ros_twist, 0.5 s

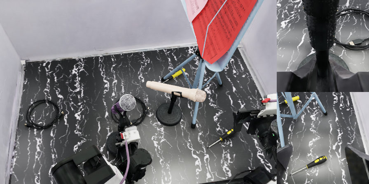R 207 -297 240, 97 -8 -22, -6 -99 9, 90. L 259 146 71, 98 19 -10, 18 -98 -12, 17. Camera -176 141 991, 56 -8 -82, -14 -99 1

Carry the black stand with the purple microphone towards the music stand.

right_twist: {linear: {x: 0.000, y: 0.000, z: 0.000}, angular: {x: 0.00, y: 0.00, z: 0.00}}
right_gripper: {position: 0.090}
left_twist: {linear: {x: -0.003, y: 0.003, z: -0.054}, angular: {x: 0.07, y: 0.03, z: 0.00}}
left_gripper: {position: 0.050}
